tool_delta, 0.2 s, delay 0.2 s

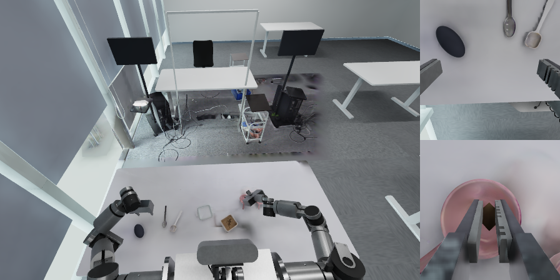R 268 1279 631, -30 83 48, 82 -3 57, 9. L -409 1083 423, 3 100 2, 100 -3 3, 78. Camera 1345, -1 72 70, 100 1 0

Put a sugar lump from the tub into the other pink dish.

R479488530497496510491 L500500500500500500500
